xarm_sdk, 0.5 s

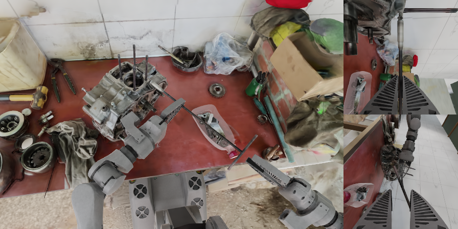R 226 -211 218, 75 66 0, -12 13 99, 47. L 458 -15 220, 66 -75 -7, 5 -5 100, 8. Camera 109 116 830, 45 -13 -88, -15 -99 8
right.set_servo_cartesian([226.3, -211.2, 217.6, 89.9, 9.9, 131.1])
right.set_gripper_position(335)
left.set_servo_cartesian([458.0, -15.3, 219.7, 93.9, 0.3, 41.4])
left.set_gripper_position(58)

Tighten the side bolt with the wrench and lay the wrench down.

right.set_servo_cartesian([226.1, -211.2, 217.7, 89.8, 10.0, 131.2])
right.set_gripper_position(347)
left.set_servo_cartesian([458.4, -10.2, 219.3, 93.9, 0.3, 41.3])
left.set_gripper_position(0)
